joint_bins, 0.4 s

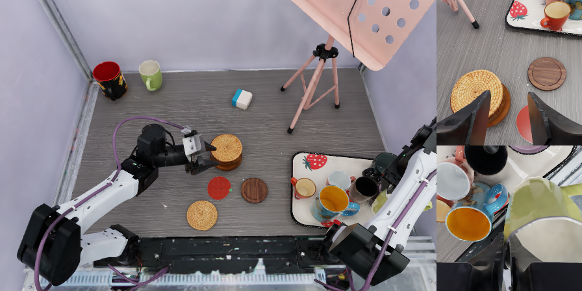R joints -42 64 79 -91 2 8, 116 -407 227, 16 -19 -97, -76 -65 0, 7. L joints -29 68 35 15 47 23, 239 38 186, 21 -96 -21, -97 -18 -16, 42. Camera -172 10 951, 50 2 -86, -1 -100 -2

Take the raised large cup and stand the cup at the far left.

128 128 128 128 128 128 0 110 127 138 128 128 128 124
